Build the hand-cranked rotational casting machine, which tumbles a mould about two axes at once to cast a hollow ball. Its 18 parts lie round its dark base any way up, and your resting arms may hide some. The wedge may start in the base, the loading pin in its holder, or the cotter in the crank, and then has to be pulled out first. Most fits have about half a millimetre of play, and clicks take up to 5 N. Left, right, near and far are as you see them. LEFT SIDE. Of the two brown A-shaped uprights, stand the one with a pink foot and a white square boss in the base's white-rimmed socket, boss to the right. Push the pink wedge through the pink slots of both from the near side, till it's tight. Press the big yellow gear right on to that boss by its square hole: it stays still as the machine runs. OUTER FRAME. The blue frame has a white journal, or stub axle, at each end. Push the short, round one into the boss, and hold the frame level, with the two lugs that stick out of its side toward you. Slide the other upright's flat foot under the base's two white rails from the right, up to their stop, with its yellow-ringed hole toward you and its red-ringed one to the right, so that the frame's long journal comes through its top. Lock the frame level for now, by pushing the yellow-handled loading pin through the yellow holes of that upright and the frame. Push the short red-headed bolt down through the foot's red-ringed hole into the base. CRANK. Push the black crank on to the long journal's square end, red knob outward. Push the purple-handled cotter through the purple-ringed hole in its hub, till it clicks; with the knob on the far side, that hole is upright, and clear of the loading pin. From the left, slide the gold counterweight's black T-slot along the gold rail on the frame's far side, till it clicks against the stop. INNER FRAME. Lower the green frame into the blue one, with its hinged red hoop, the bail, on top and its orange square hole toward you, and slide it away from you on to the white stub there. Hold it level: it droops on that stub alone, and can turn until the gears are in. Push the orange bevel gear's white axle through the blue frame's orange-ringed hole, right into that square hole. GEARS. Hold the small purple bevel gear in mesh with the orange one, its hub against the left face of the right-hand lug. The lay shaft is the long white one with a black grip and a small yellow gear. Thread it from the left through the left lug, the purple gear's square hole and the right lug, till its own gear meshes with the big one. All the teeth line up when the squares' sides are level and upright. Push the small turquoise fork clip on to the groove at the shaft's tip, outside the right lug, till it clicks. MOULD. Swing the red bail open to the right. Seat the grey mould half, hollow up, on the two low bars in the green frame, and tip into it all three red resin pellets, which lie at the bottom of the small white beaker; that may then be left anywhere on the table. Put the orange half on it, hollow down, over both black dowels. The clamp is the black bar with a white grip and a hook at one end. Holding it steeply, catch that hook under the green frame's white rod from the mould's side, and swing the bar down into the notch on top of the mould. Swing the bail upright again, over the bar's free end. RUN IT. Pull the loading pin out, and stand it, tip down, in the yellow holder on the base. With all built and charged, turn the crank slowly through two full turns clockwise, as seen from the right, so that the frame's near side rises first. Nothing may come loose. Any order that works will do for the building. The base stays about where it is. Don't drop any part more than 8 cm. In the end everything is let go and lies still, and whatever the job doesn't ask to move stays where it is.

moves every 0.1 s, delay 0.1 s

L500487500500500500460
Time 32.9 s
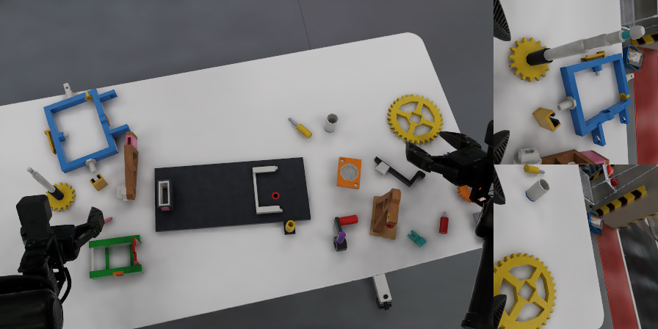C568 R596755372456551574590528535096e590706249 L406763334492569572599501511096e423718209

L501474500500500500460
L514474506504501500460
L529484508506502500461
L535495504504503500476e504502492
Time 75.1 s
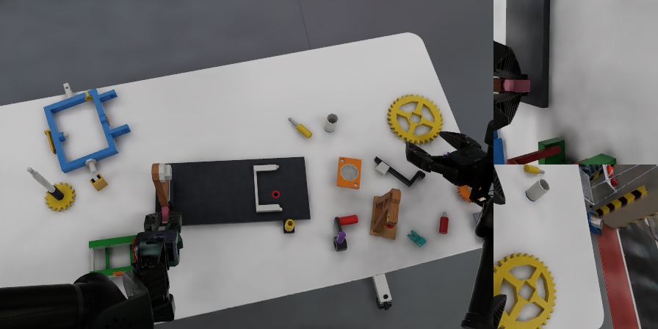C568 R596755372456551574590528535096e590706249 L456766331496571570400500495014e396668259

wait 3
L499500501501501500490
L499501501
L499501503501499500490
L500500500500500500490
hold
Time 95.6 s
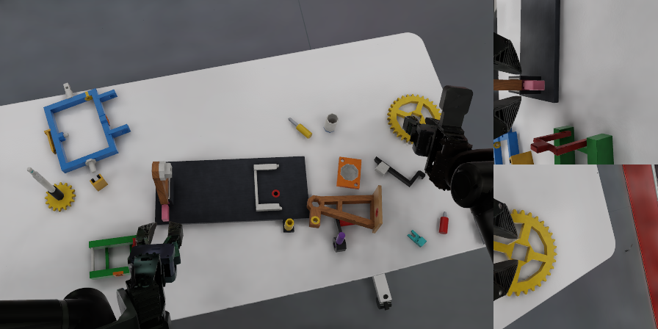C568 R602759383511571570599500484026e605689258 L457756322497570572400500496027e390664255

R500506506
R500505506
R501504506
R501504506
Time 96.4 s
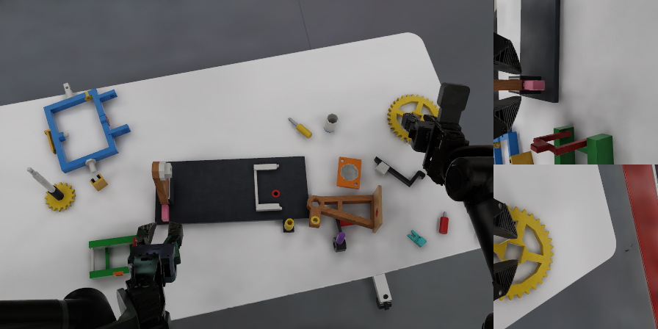C568 R603763387511571570599500484026e601690262 L457756322497570572400500496027e390664255

hold
R504505506500507499500
R507509512501515500500
R504511515501518501500
R505510514501516501500
R502505510501510501500
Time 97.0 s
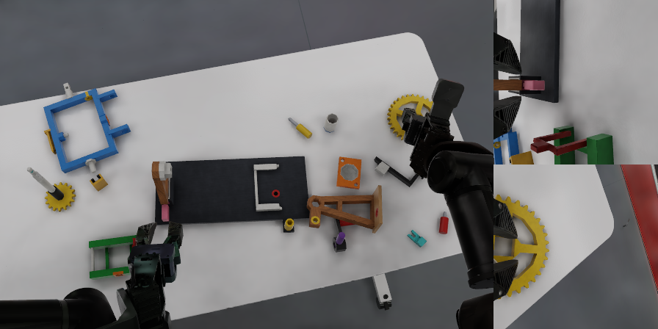C568 R605766391525570567594500465026e593692267 L457756322497570572400500496027e390664255

R503505507500504501500
R505506507
R503505505
R501504504
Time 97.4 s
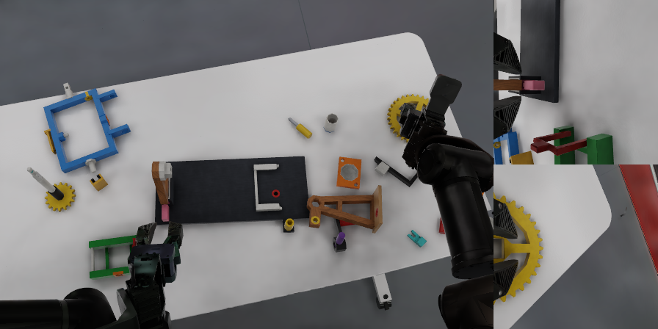C568 R607769394528570565591501460026e587692272 L457756322497570571400500496027e390664255

R502504505
R503505505
R502504504
R501503503
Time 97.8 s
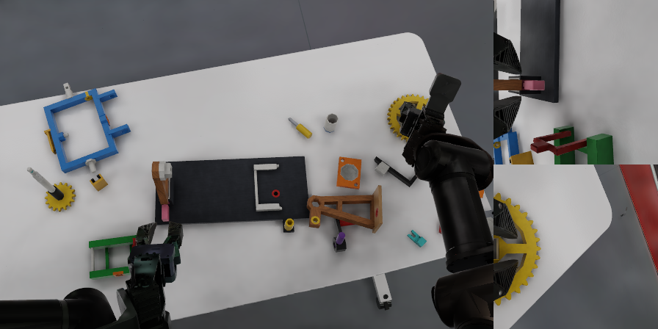C568 R607771396528570565591501460026e585690275 L457756322497570571400500496027e390664255

R501503503
R501502502
hold
R500500500500500500475
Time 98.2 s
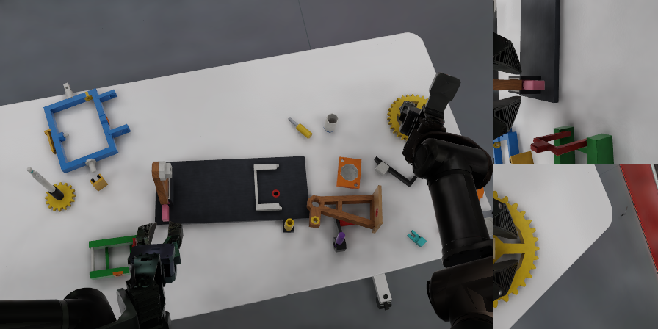C568 R608772397528570565591501459026e583689277 L457756322497570571400500496027e390664255

R500500500500500500475
R499500499500500500482
R499501498500500500489
R500502499500500500489
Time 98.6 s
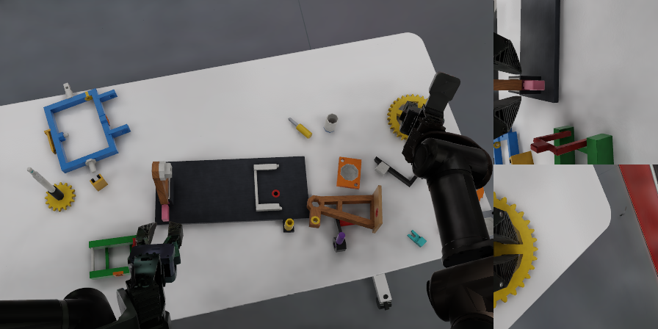C568 R608771397529570566591501460012e583689277 L457756322497570571400500496027e390664255

R501501499500501500489
hold
hold
hold
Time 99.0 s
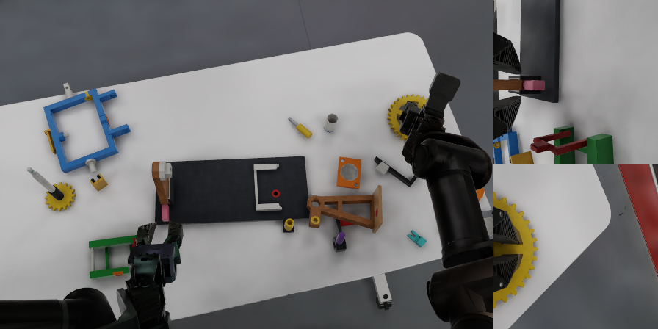C568 R608771397529570566591501459012e584690277 L457756322497570571400500496027e390663255

hold
R500487500 L500487500
R500473500 L500475500
R495463501503499502490 L493474494
R489461500505499504490 L484481487
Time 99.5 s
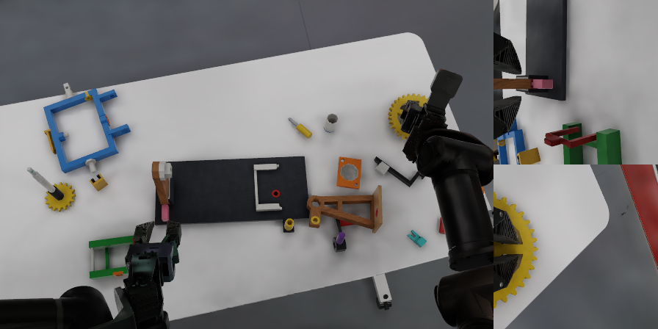C568 R607766396528571565591501459012e587690274 L456751322497570571400500496027e388661254

R486464497505499505490 L479487481
R493477499503499503490 L488492488
R491477499504499503490 L488495487
R484472497505499505490 L481495482
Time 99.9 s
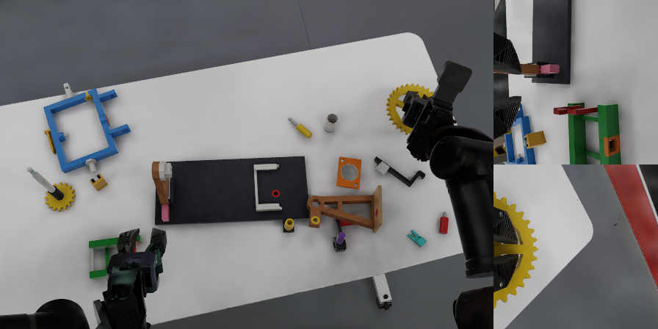C568 R602755395523569569591509460012e593691268 L450746316497570572400500496027e382657246

R481466497506499507490 L476495478
R490478498504499504490 L486496487
R487482497504499504490 L492497492
R477481494505499507490 L493497493
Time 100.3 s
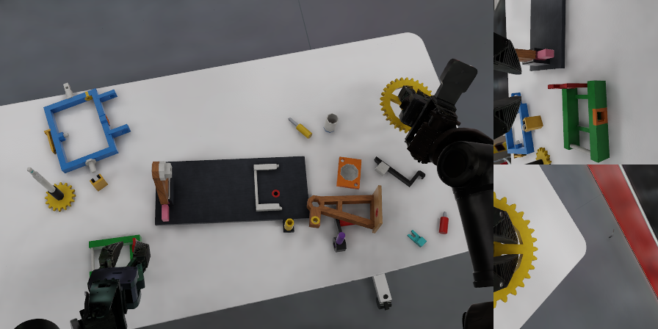C568 R595746393516567572591518463012e596693263 L443745309497570571400500495027e376655237

R472476493506499509490e497513484 L491497491
R483485496504499506490e496510491 L495498494
R481488495504499506490 L499498498
R473487493505499509490
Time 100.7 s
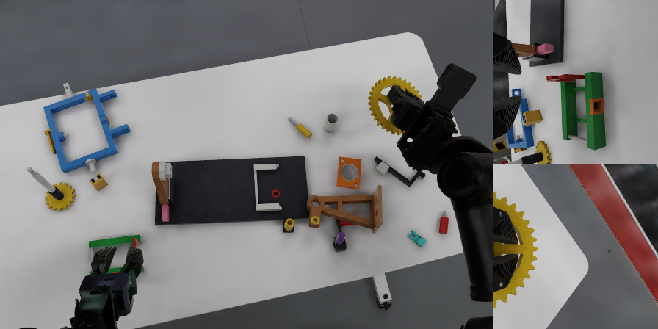C568 R586740390509564576589529465012e596697258 L440744307497570571400500495027e374654233

R466486492506498511490
R481491495504499506490
R480492495504499506490
R472490493505498510490
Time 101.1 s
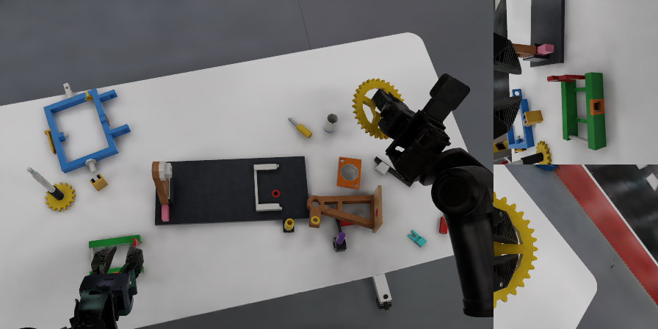C568 R575736386500561580586541469012e594701253 L440744307497570571400500496027e374654233

R465491491506497512490
R467493490505498512490
R465494490505498512490
R468494491505498511490
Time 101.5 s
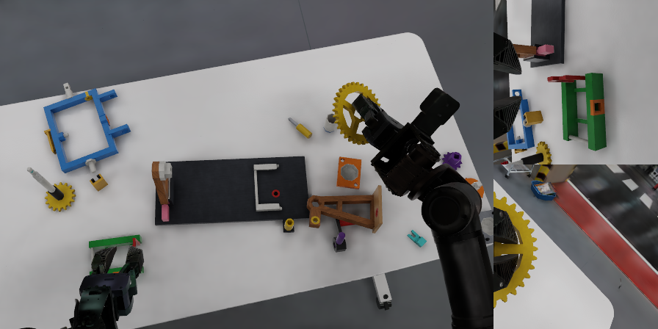C568 R562734382487554583579557475012e591706247 L440744307497570571400500496027e374654233

R468495491504497512490
R467495491504497512490
R469495492504497511490e482512487
R468496491504497512490e482511488
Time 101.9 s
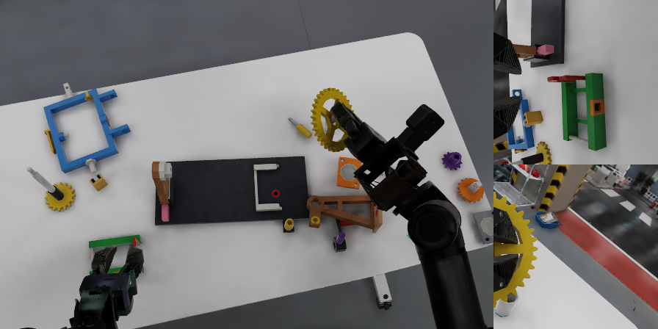C568 R548733378475547585569570482012e586710241 L440744307497570571400500496027e374654233

R468496491504497513490
R470498491503497512490
R468498491502496511490
R466497491503496512490
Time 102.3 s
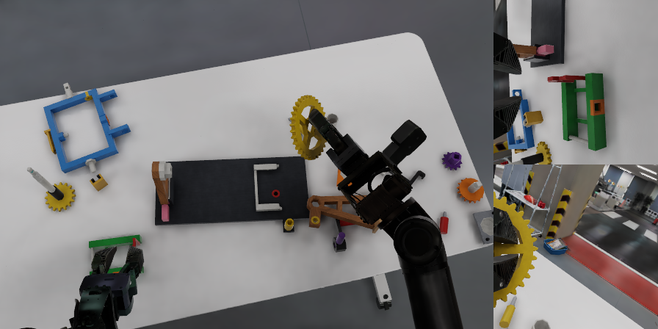C568 R535732373463538585557582488012e580714236 L440744307497570571400500496027e374654233

R467497491503496512490
R467500490502496511490e496502494
R467500490501496511490e498501496
R465501489501495511490
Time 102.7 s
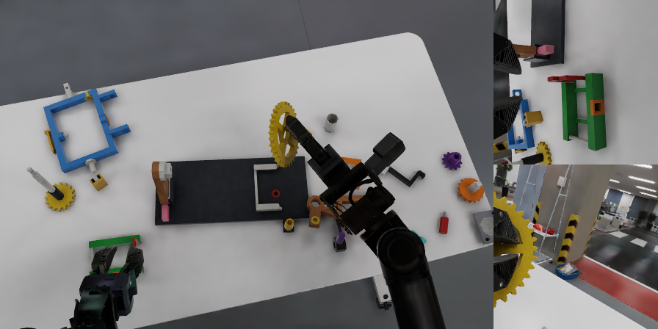C568 R521731369452528583542590494012e576715233 L440744307497570571400500496027e374654233

R466500490501495511490
R465500490501495511490
R465500490501495510490e497501501
R478500494501497506490e505498503
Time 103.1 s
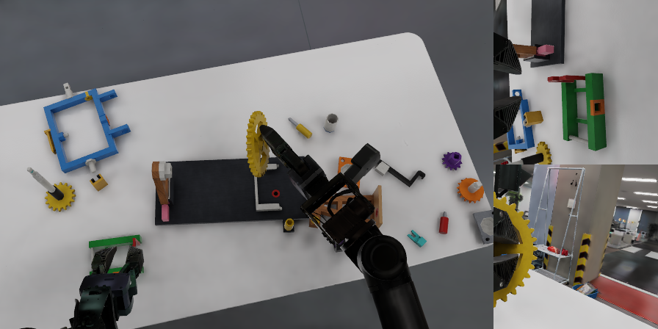C568 R507732364442519579528596497012e573717232 L440744307497570571400500496027e374654233

R478501494501497505490
R471499493501496508490
R463500490500495509490
R478499495500497506490e502499507
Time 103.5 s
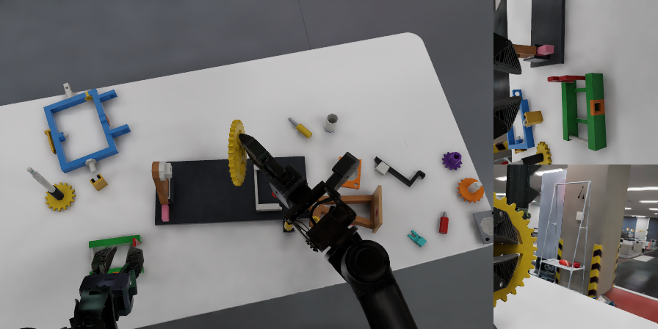C568 R496733360436513576518598499012e572717232 L440744307497570571400500496027e374654233

R478499496501497505490e504498508
R472503494501496505490
R463505489500495507490
R478502494501498505490
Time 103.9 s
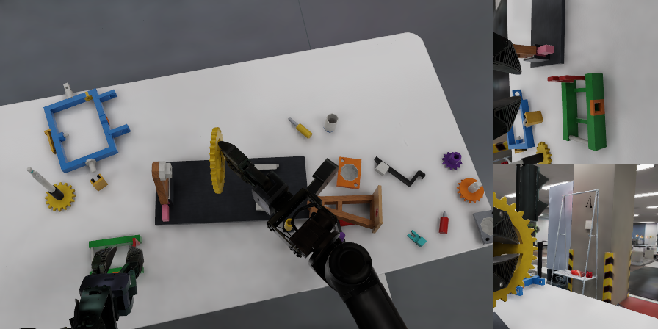C568 R485734356432507573509600499012e571717235 L440744307497570571400500496027e374654233

R480502497501498503490e500499509
R479502497501498503490e501498512
R476503495500497503490
R481502497500498503490
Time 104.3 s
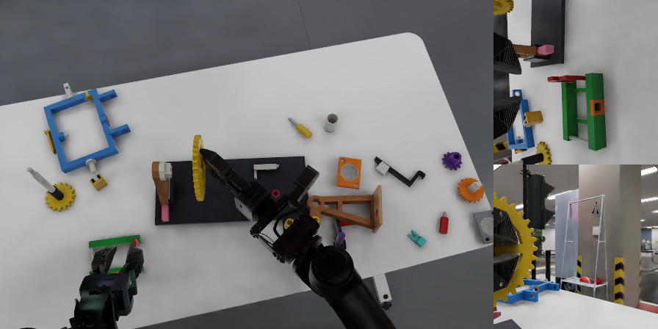C568 R476736353429503570504600499012e568717237 L440744307497570571400500496027e374654233

R485500499
R489499500501499502490e503498509
R491497501e506497511
R492499502
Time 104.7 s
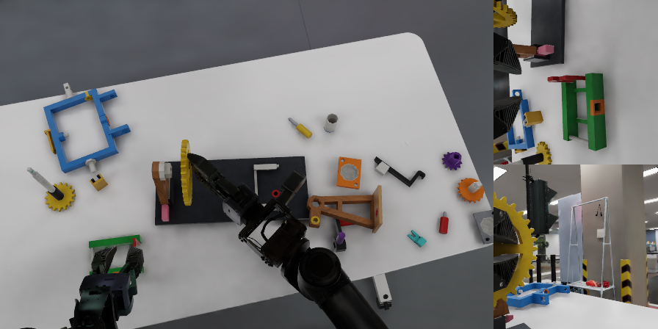C568 R470737352428501569500600499012e566717239 L440744307497570571400500496027e374654233

R492497501
R493497502
R493496502
R493496503e503497509
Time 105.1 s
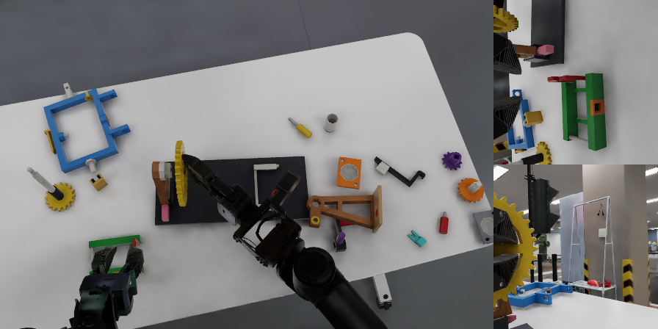C568 R467738352427501569500600499012e566717240 L440744307497570571400500496027e374654233

R496497503e505497509
R498497501
R500497502
R501497503
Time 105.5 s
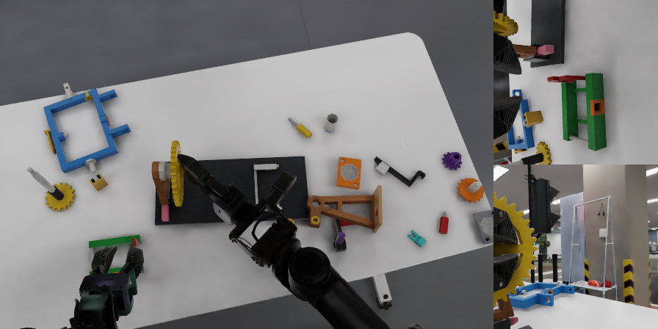C568 R466738352427501569500600499012e567716242 L440744307497570571400500496027e374654233

R501497503
R501497503
R501498502
hold
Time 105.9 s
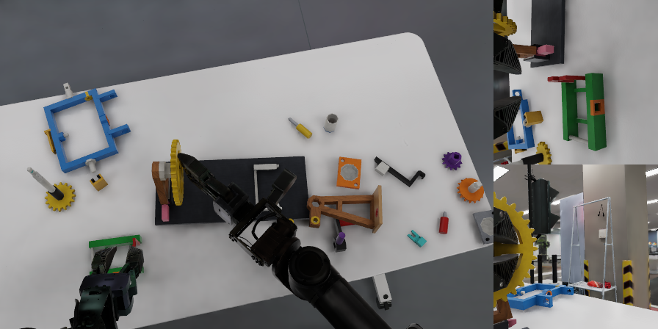C568 R466737352427500569500600499012e567716242 L440744307497570571400500496027e374654233

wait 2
R498499501
R496499503500501500490
R496499502
R497500500
hold
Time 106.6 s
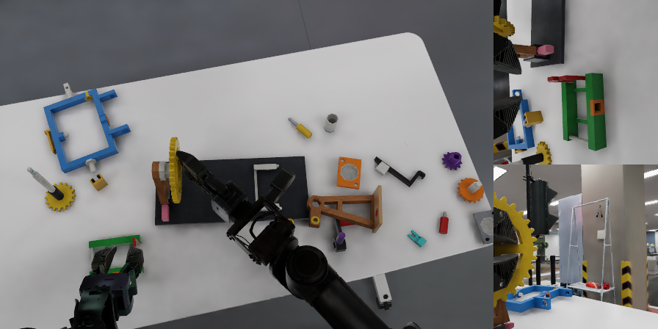C568 R465736353428500569500600500012e566716243 L440744307497570571400500496027e374654233

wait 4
R498500500
R498500500
R497500500
R497501500e505497508
R497500500e507496509
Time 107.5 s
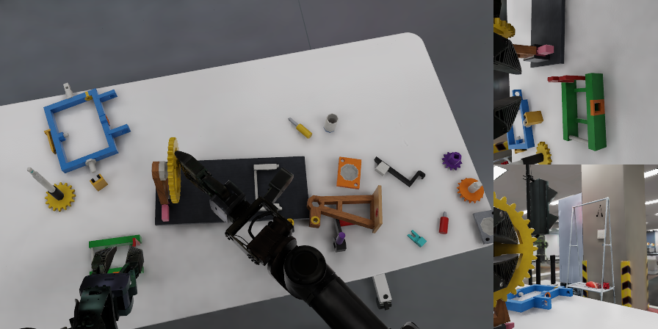C568 R464737353428500570500600499012e565716243 L440744307497570571400500496027e374654233

R496500499
R497500499
R495500499
R500500500
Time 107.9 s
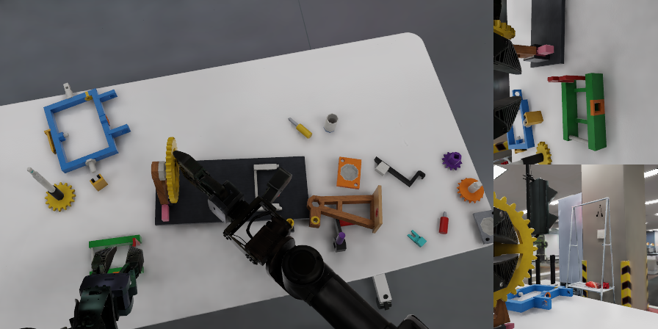C568 R463737353428500570500600500012e566715245 L440744307497570571400500496027e374654233

R500500500
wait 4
R499500499
R496500499
R494500500
R493500500
R500500500
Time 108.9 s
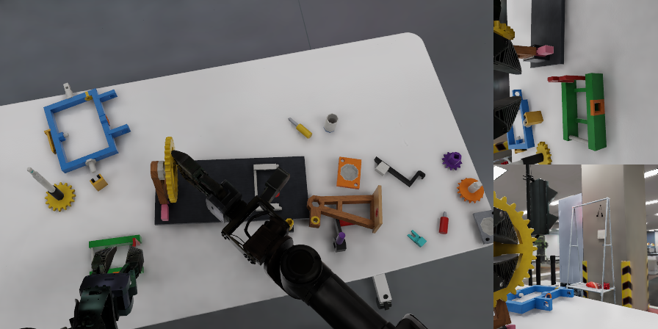C568 R462736353428500569500600500012e566715246 L440744307497570571400500496027e374654233

R500500500
hold
hold
hold
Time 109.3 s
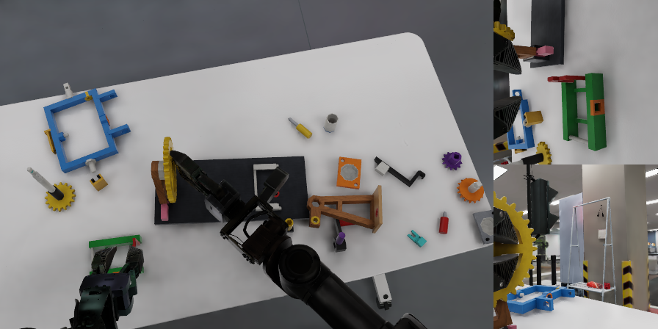C568 R462736353428500569500600500012e565715246 L440744307497570571400500496027e374654233

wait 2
R500500500500502500490
hold
R500500500500502500490
R498500500e503498505
R495500500e502498507
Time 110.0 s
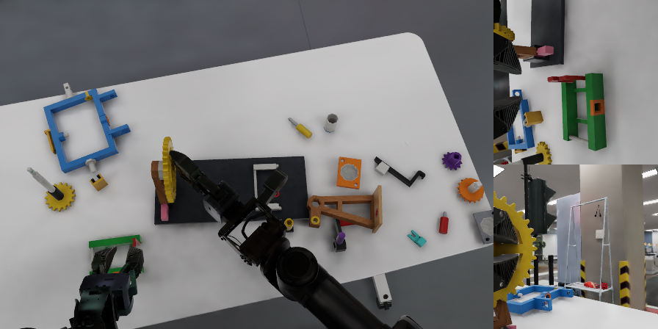C568 R462737353429500571500600499012e565716245 L440744307497570571400500496027e374654233

R495499499
R498499499
hold
hold
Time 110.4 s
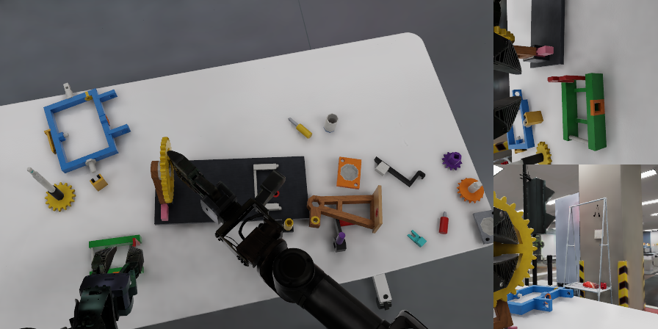C568 R461736353430500571500600500012e565715247 L440744307497570571400500496027e374654233

hold
R499500500500500500514
R499500500500500500510
R499500500500500500508
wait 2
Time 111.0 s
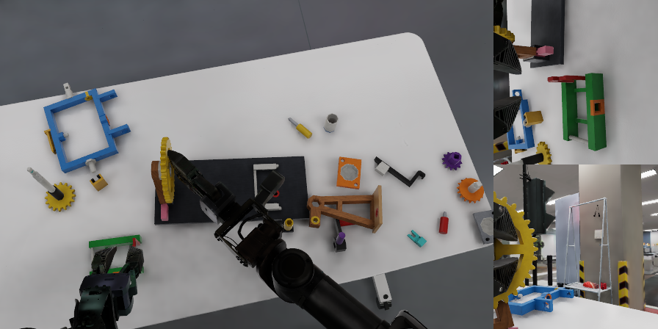C568 R460736353430500571500600500020e565715247 L440744307497570571400500496027e374654233

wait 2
R502500498
R504500495
R506500494
R506501494
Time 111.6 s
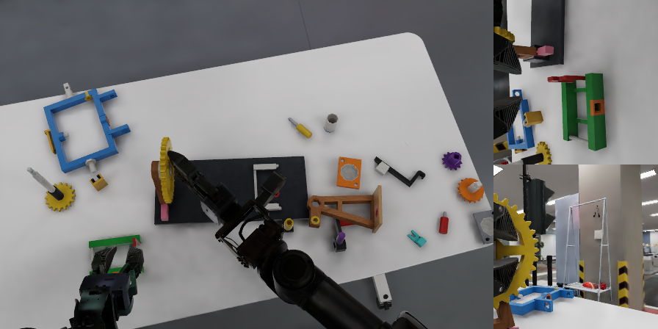C568 R461736352430500571500600500021e566715246 L440744307497570571400500496027e374654233

R508501491
R511501489e516498494
R512502488e518498494
R510502488
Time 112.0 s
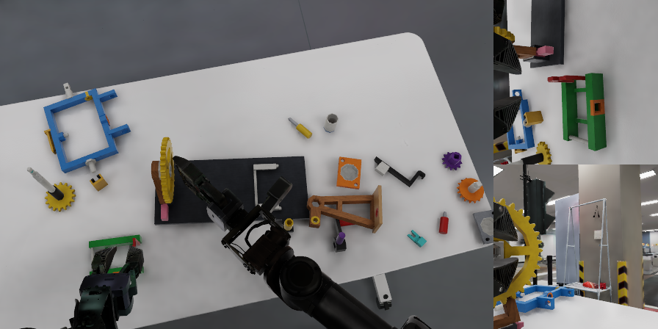C568 R464736349430500571500600500021e570715244 L440744307497570571400500496027e374654233

R508502490
R508502492
R508501494
R506501496
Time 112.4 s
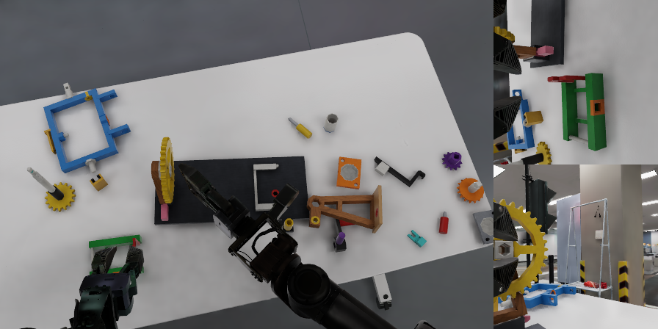C568 R467736345430500571500600500021e574715241 L440744307497570571400500496027e374654233

R505500497
R506500496
R507501495
R505501497
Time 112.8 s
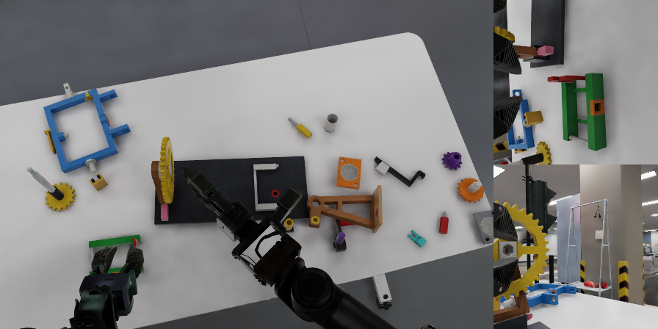C568 R469736344430500571500600500021e576714240 L440744307497570571400500496027e374654233

R503501499
R503500500
R503500500
R502501501
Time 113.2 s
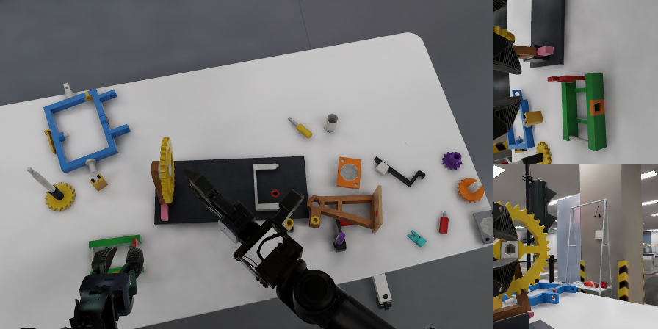C568 R469736343430500571500600500021e577714239 L440744307497570571400500496027e374654233

R502501501
hold
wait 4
L497503513499499500494
L494505525498498499494
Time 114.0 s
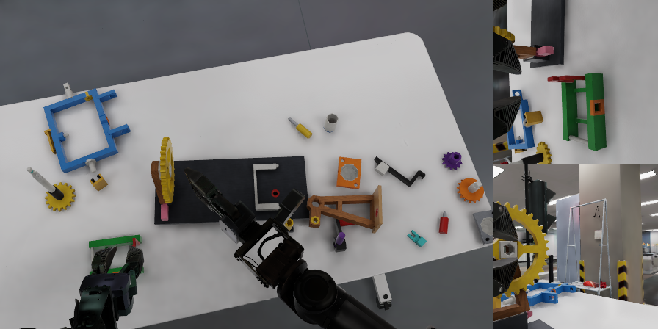C568 R470736343430500571500600500021e577714239 L440744307497570571400501495027e374654233

L491503536499496499495
L490503538498495499500
L491503538498495499500
L491502539498494500500
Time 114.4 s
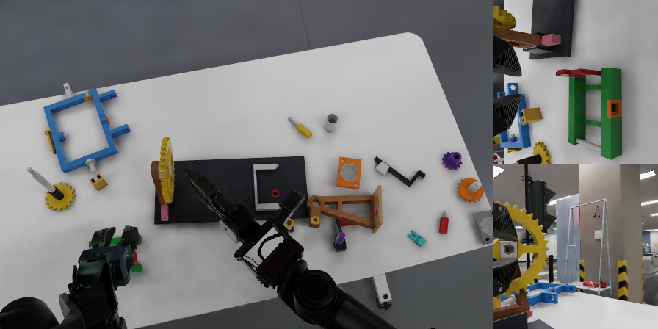C568 R470736343430500571500600500021e577714239 L437747320495574568401502490022e377652240

L491503538497494499500
L492502538497494499500
L490503538497493499500
L492503538497494499500e514504518
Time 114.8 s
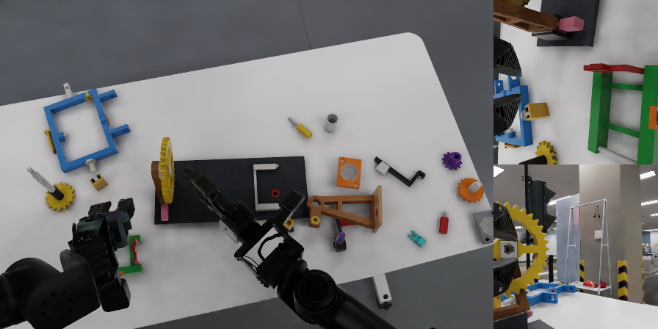C568 R470736343430500571500600500021e577714239 L433749334490577563402503481022e382651248

L490504538497494499500e515506517
L491505537497493499500
L491505537497493499500
L492505536497494499500
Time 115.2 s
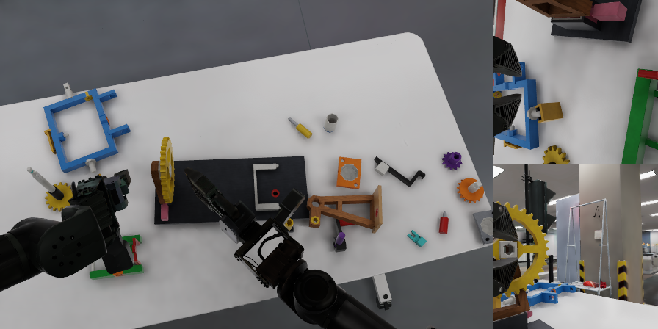C568 R470736343430500571500600500021e577714239 L429751348486581558404504472022e389653256

L491507533498495500500
L492507528499496500500
L494508521499497500500
L495506517499498500500
